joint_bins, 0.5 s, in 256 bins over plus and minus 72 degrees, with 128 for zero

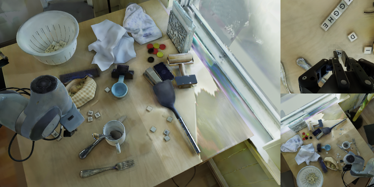R joints 24 22 -6 -142 5 162 63, 441 141 37, -3 0 -100, 74 67 -2, 17. Camera 393 -240 897, 35 29 -89, 65 -76 1

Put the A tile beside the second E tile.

140 127 123 116 143 138 169 18
